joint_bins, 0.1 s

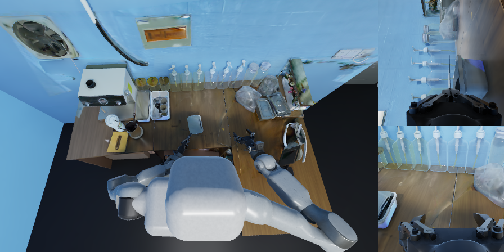R joints 35 -21 -101 128 71 -8 10, 416 -340 213, 79 21 -58, 25 -97 0, 89. L joints 52 -57 41 -88 53 31 -31, 433 -15 81, 87 -50 -4, -3 2 -100, 2. Camera 44 -6 1276, 35 1 -94, 1 -100 0

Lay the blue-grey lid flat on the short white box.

128 128 128 128 128 128 128 255 132 124 121 132 133 124 129 0
